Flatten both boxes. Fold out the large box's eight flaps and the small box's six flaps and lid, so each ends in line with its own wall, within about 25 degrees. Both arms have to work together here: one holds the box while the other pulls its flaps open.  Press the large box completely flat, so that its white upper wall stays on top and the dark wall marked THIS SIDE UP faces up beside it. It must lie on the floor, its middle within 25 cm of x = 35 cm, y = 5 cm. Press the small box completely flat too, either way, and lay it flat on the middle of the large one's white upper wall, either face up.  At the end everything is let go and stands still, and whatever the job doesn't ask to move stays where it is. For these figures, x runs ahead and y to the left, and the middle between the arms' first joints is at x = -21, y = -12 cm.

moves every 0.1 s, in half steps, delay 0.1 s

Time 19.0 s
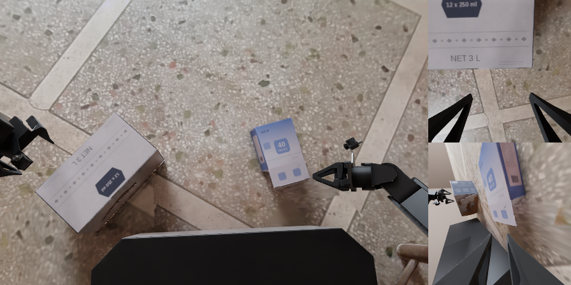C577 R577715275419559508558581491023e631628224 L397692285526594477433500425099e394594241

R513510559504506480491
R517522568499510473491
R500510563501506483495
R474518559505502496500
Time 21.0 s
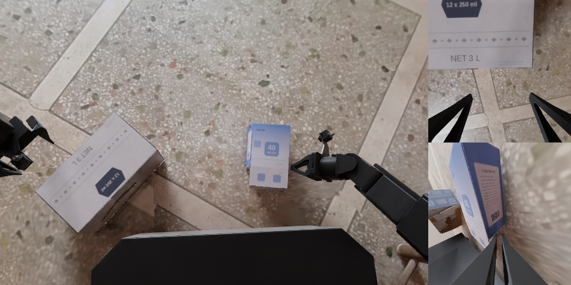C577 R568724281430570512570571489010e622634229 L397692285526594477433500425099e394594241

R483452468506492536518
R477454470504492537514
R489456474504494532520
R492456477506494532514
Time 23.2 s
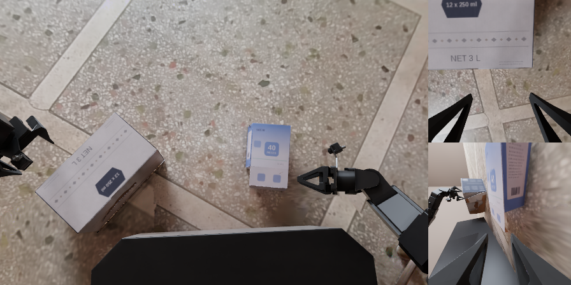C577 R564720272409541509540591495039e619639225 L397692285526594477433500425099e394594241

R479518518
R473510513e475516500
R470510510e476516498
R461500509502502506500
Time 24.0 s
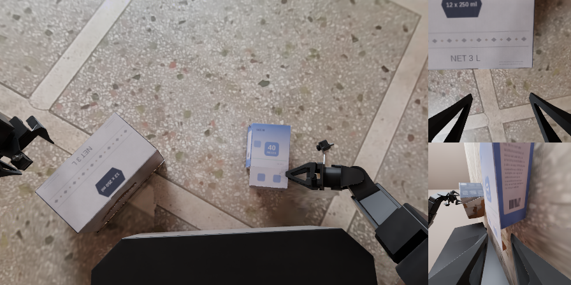C577 R559723276409541512541591495039e610644227 L397692285526594477433500425099e394594241

R467510496
R470508498
R477504499
R482500502
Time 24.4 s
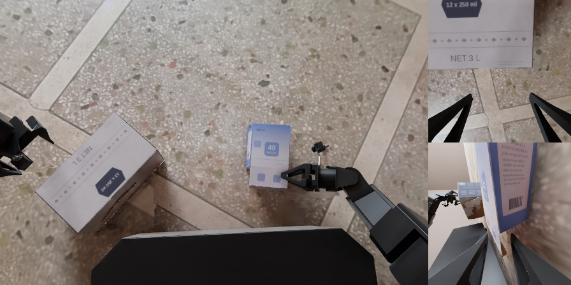C577 R556725275409541512540591494039e608645227 L397692285526594477433500425099e394594241

R486498503
R484498501
R484498501
R484498503
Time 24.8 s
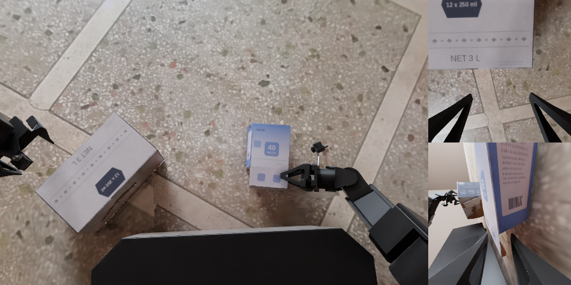C577 R556725275410541511541591494039e608645228 L397692285526594477433500425099e394594241

R488498502
R494500502
hold
hold
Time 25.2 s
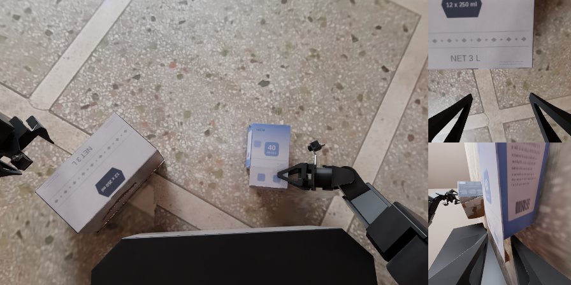C577 R554725276409540511540592495039e607645228 L397692285526594477433500425099e394594241

hold
R504502499500500500492
R504502501500500500492
R497484503498500501485
R485462505500500500485
R477444501506496504485
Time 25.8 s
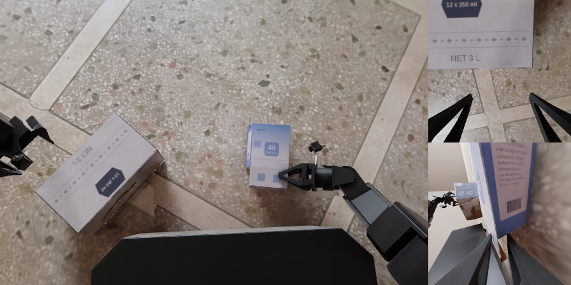C577 R553723278410542512541591493018e609644227 L397692285526594477433500425099e394594241

R485452488503496503491
R482464483499498503495
R477464480
R477464489
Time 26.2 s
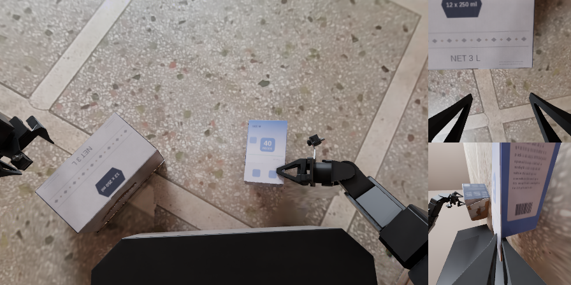C577 R550716278410541511541591494007e615641225 L397692285526594477433500425099e394594241

R478466491
R489482487501496502495
R499494484501496502495
R496498487496500482500
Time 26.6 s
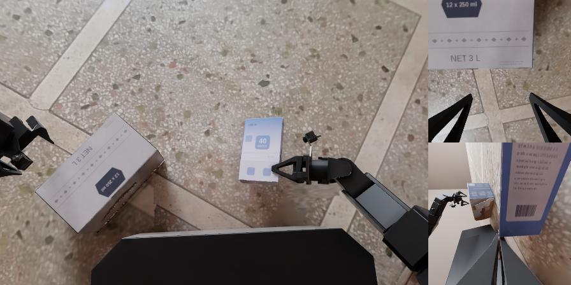C577 R546711279409540511540592495002e618640224 L397692285526594477433500425099e394594241

R482490489495500466500
R469464489500494468500
R464464493500492468498
R470470499498492469498
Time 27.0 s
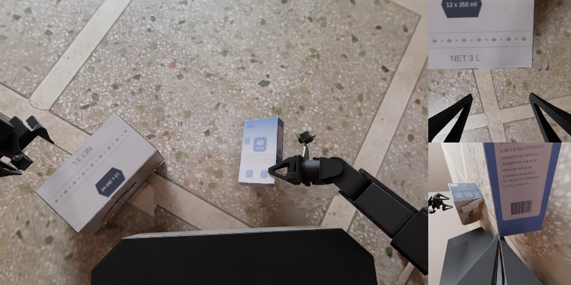C577 R543712278422562510561578490002e622637225 L397692285526594477433500425099e394594241

R477474499498492469498
R490478501500492468498
R494482502500490468498
R512488498500486468498
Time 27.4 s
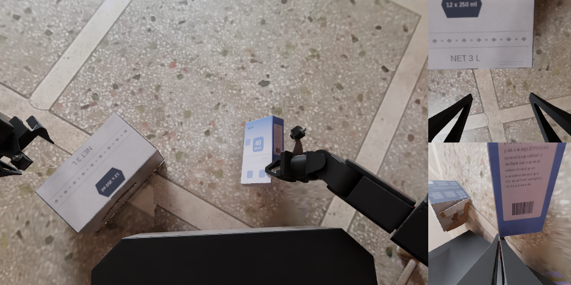C577 R543710278445583505582556490002e621633232 L397692285526594477433500425099e394594241

R527492499500484468498
R547496495499486471498
R561498492499486473498
R582502492500486475498
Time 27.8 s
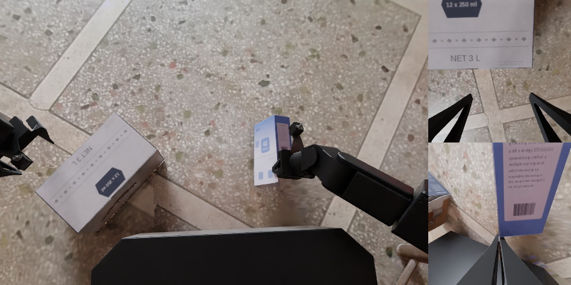C577 R550710278464593500593536499002e622628238 L397692285526594477433500425099e394594241

R586502492501488478498
R570500495501490485498
R565500493500490487498
R570502494501488485498
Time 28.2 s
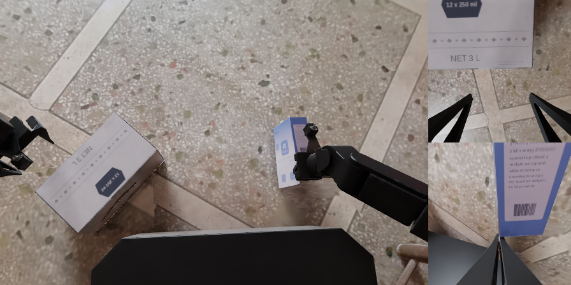C577 R563711277475597498597525506002e626623239 L397692285526594477433500425099e394594241

R568502494501492485498
R574502494502492487498
R575502492502490487498
R573502492500494487498
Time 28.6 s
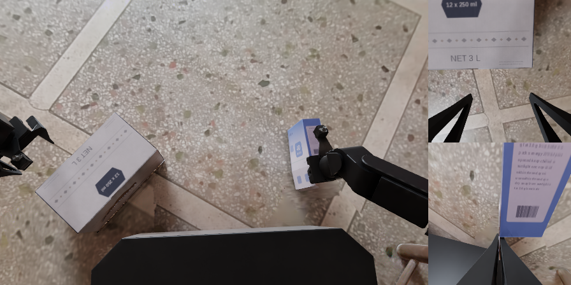C577 R574712275483599498597517515002e630619238 L397692285526594477433500425099e394594241

R575500492502492487498
R578502495504490486498
R573502492500494487498
R580504494501494485498
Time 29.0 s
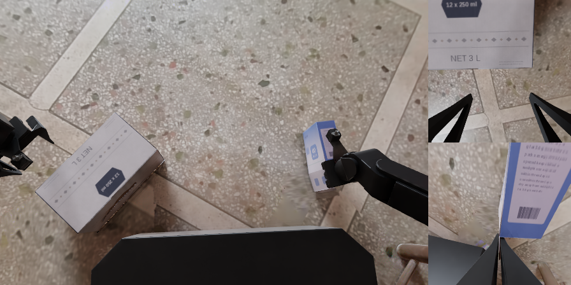C577 R586713274491600498597509522002e634615236 L397692285526594477433500425099e394594241

R581502496502492487498
R576502494501494489498
R577500495501496491498
R565498497501496496498
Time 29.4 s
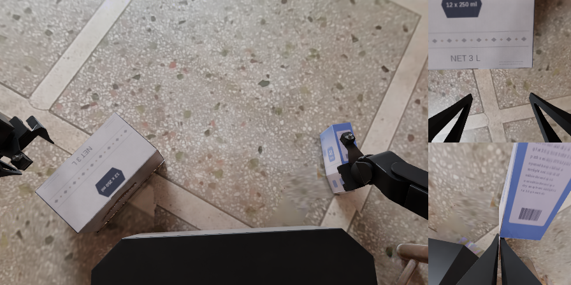C577 R598714272498600499596502529002e637611234 L397692285526594477433500425099e394594241

R561496499
R557496500501500496498
R544496500501498497498
R536498501
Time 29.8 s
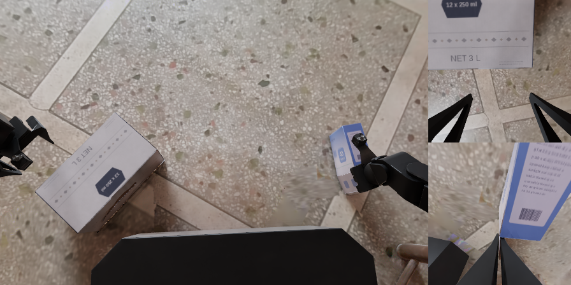C577 R606714272499600499595502532002e640608232 L397692285526594477433500425099e394594241

R534500499
R534502499499500496498
R535502499
R535502499501500496498
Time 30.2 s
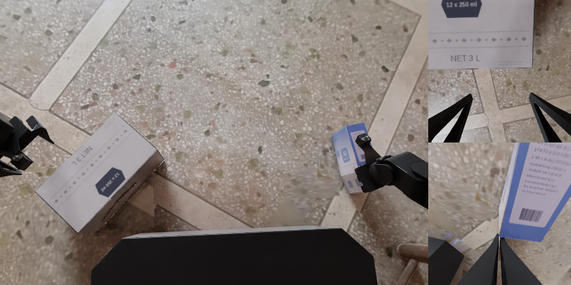C577 R609714272498600499594502533002e640608232 L397692285526594477433500425099e394594241

R535504497
R534504495
R532502494
R532502494
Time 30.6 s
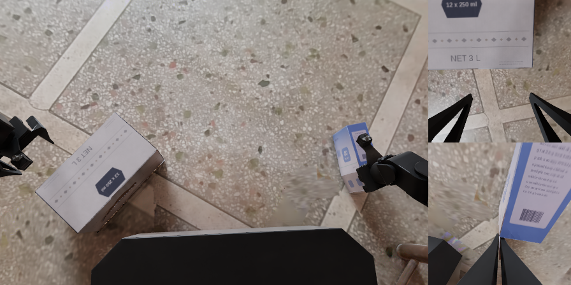C577 R609714272497600499594503535002e641607232 L397692285526594477433500425099e394594241

R532502494
R532502494
R532502494
R525502494
R519502494
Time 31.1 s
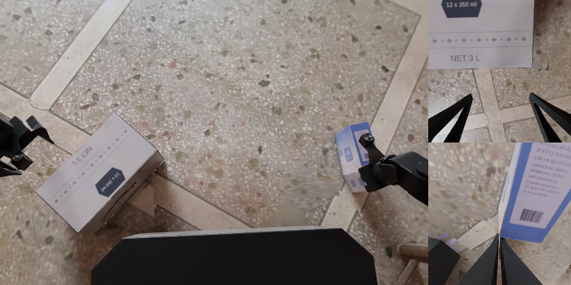C577 R611714272498600500594502534002e641607231 L397692285526594477433500425099e394594241

R516502492
R517502494
R511502496
hold
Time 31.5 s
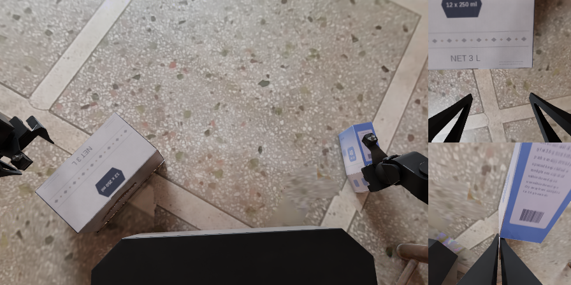C577 R614714272500600500594500533002e641607231 L397692285526594477433500425099e394594241

R493502498
R493502498
R493502498
R493502498
R493502498
R493502498
R495500497
R497500497
R495500497
R495500497
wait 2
R497502499499498503518 L503530497
R499502498498498501518 L508558493
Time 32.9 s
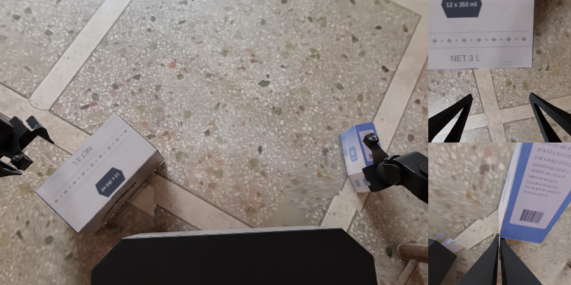C577 R614714272500600500594500533004e641606231 L397692285526594477433500426099e395595242

R500500500500500500514 L513580489498500501500
R501498504 L514548497
R499498504501500502521 L511542496
R497498505501500502521 L513550494
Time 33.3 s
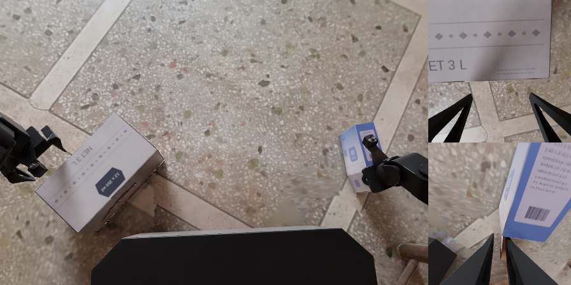C577 R614715271500600499594500534024e641606231 L399704283525594476432499427099e399602244

R501498504502502499512 L513548487
R501468504 L530528484
R495440504 L532508487501494497500
R496418508 L535502480501494496500
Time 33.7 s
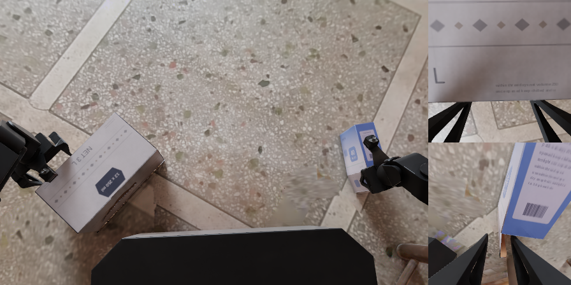C577 R615712269502600496594500533039e643604230 L403712281525594477434499425099e401607243

R482418535 L534502470499488498500
R462424551506498504500 L532496470502480499500
R457438548506498504500 L532494477501486497500
R450448553506498504500 L535494480501488496500
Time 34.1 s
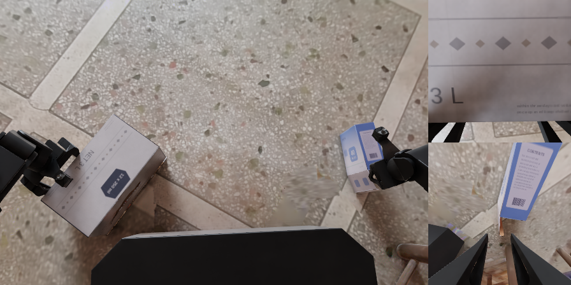C577 R613699274503600497594498533039e645599230 L410712276527594480442499418099e398607239

R445456556 L537494483501484497500
R432456567504498505500 L538494481501484497500
R447468549504498507500 L519494487501490497500
R453468548506498504500 L521494489499490498500
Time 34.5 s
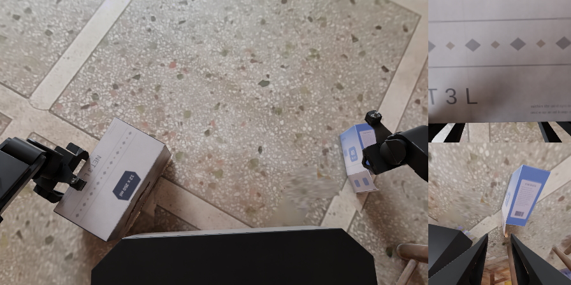C577 R604693283501600498594499533039e643599234 L418713273530594483451500413099e396609235

R456464546 L524494490500484500500
R439454565506498504500 L535494486501484497500
R448466551506496506500 L520494489501490497500
R456470546 L520494491501490497500
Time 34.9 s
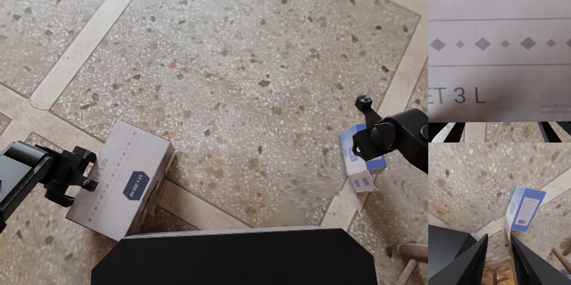C577 R598688289501600497594500533039e640600239 L423713272531594486460499409099e395610232

R456470546 L528494490500484500500
R443460561 L547496484499486496500
R428466562506500504495 L569500479497488492500
R432474556506504506495 L590504474496488487500
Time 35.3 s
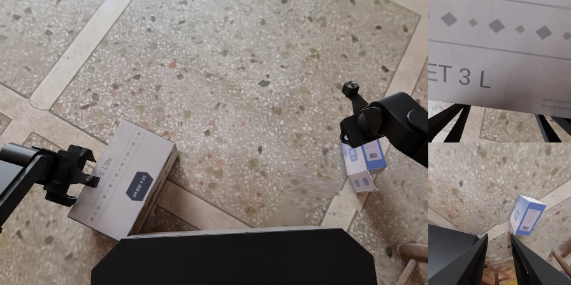C577 R589684295500600497594501534039e635601245 L421711274526596494473501404099e393611228

R439480550506506506500 L606508463492492484500
R435486545505508509488 L623514450489496480500
R430490542506508511492e460508537 L640522440487500479500
R451492529505504509495e473500528 L635530431484508478500
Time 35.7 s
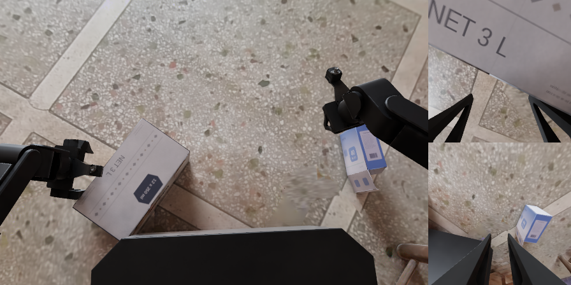C577 R577683302496600499595504529026e628604251 L423707279523597504489507401097e392613224

R482486521 L631534425481516475500
R501492510 L619540416478518478500
R504494507 L614542411476518479500
R504492507 L612542412476518479500
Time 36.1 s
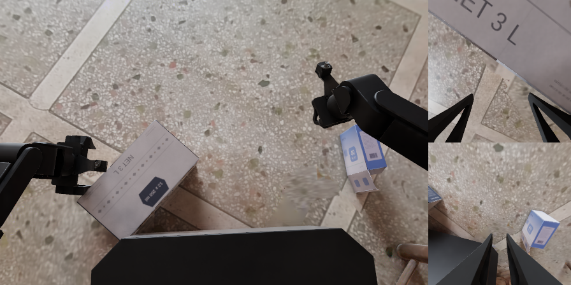C577 R571682305493600501595507529024e625605254 L425706281524597508491510401095e393614223

R503492508 L612544412476518479500
R503492508 L612542412476518479500
R504494505 L612544412476518479500
R503498501 L612544412476518479500
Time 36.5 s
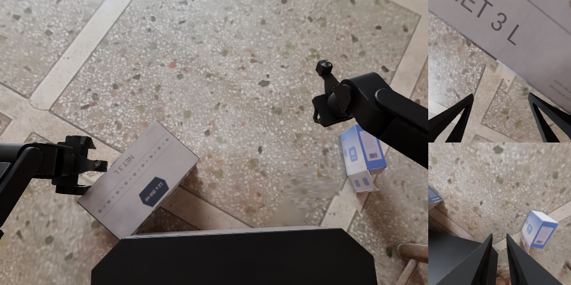C577 R571681306493600502595507529024e625604254 L425706281524597508491510401095e393614223

L612544412476518479500
L610544413476518479500
L610544413477518480500
L609544411477518480500
R500500500 L500500500500500500500
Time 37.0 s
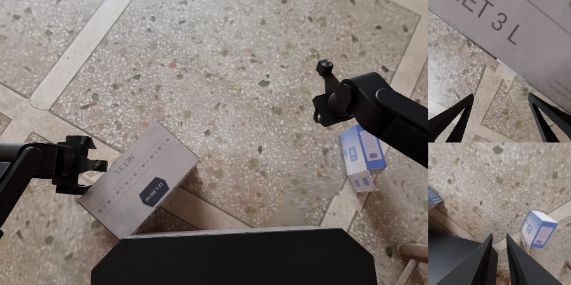C577 R571681306493600502595507529024e625604254 L426706282524597508491510401095e393614223

R500500500
L494502496
L496504493
L496504493
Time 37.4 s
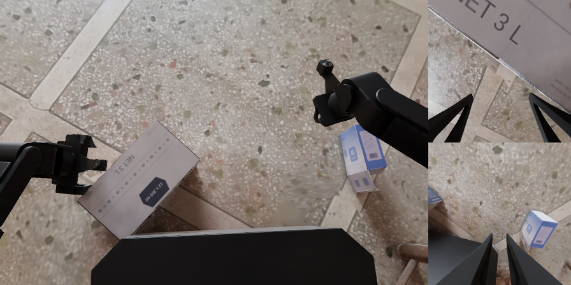C577 R571681306493600502596506529024e625604254 L426706282525596508491510401097e393614223

L497502492
L499502492
R471504508501504504492 L492504501
R442510515503508509492 L484504508
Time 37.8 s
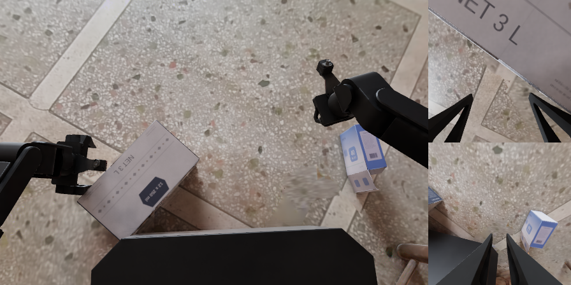C577 R572681306493600502596506527020e624605255 L426706282526596507490510401098e393614224

R437510513503504509500 L482502510
R418512508502502512494 L480500522
R423518509500506513494 L480498528
R435518503499504509500 L486496528
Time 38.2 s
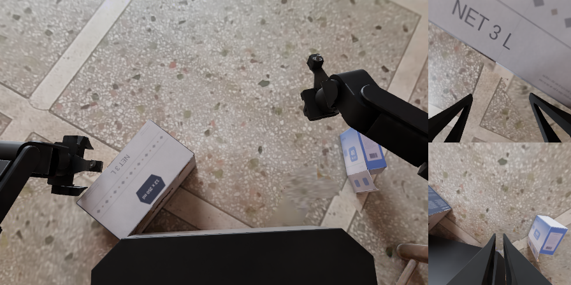C577 R562682310488599506597510523011e620607257 L422707281526597505490508401098e393613225

R429518503499506511493 L490496527
R427520508502508512495 L487496530
R434520503499504511500 L487494530
R457514491496500506500 L485468530
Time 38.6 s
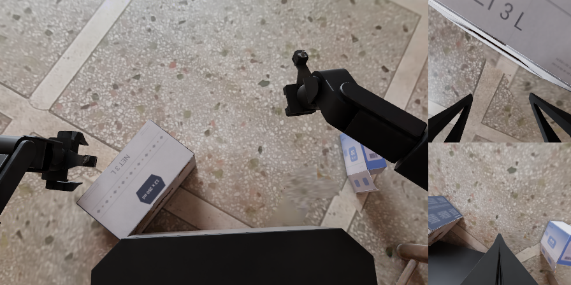C577 R551684313483598509597516518000e613611260 L419707284526597505490508401098e394612228

R485510492 L485444530
R491508492 L485448530
R491508492 L476440523506494500500
R491508492 L473432509504492499500
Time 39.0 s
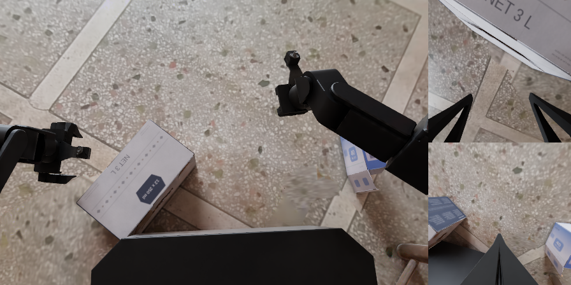C577 R548684313482598509597517518000e611613261 L417701287525597504490507401098e392609228

R490506491 L476438491508480493500
R493508492 L480452471510466486500
R494506494 L480480441506466485500
R493502498 L480490435503468489500
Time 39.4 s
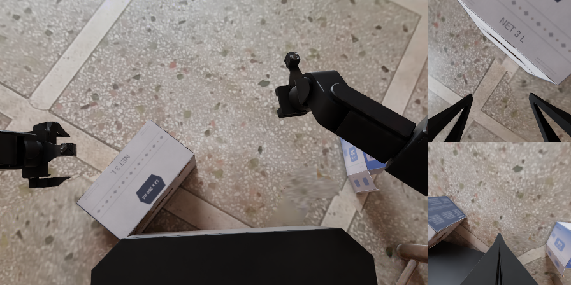C577 R548685313481598508597517517000e611613261 L415692281533594512511509401098e386606216

R494500500 L485484444504466488500
R496500499 L488480445506466487500
L483484438504468488500
L485484437504468488500
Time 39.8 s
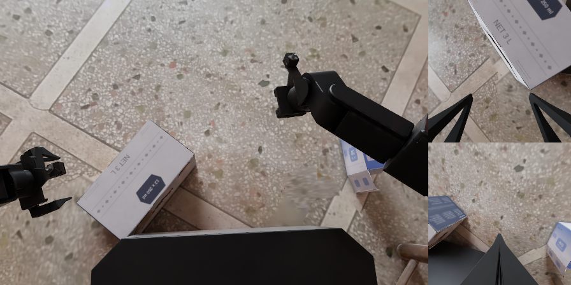C577 R548685313481598508597517518000e610613261 L415691270539589522535508407098e381603202

L489482441504468488500
L492482437503470489500
L492482446503472491500
L495484453501478491500
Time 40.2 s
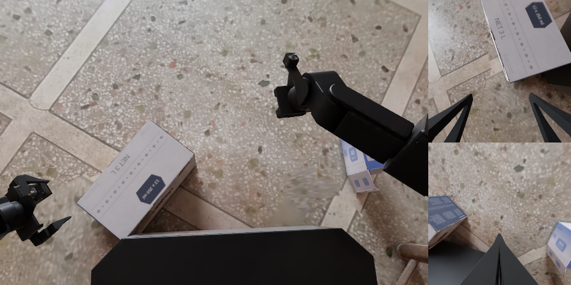C577 R548685313481598508597517518000e610613261 L413690258541585535558505419098e378594191

L497484465502482493500
L496486487503490497500
L497486491501494497500
L494486496503490497500
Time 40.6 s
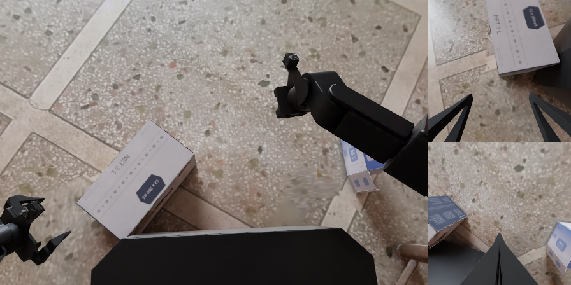C577 R548685312481598508597517518000e610613261 L413689250541582539567502426098e377588188

L491488486502490499500
L492488490502492499500
L496486495503494497500
L495488497503492497500
